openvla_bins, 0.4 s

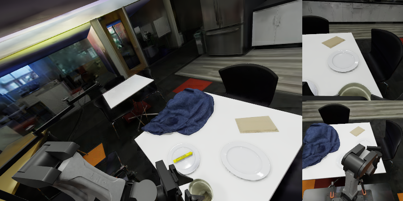R 157 313 423, 95 -22 23, 30 35 -89, 60. Camera 692, -39 -77 -50

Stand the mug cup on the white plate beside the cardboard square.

121 86 127 110 130 110 189
